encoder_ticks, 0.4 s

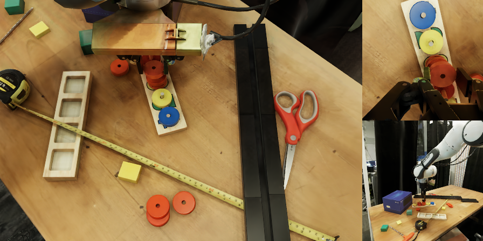R joints -1 32 -6 -98 4 129 -45, 660 -66 65, -4 -2 -100, -60 80 1, 35. Camera 406 -336 568, 35 29 -89, 61 -79 -2
2042,2417,1982,927,2092,3517,1536,35

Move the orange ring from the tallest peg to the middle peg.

2033,2408,1990,902,2103,3551,1511,0
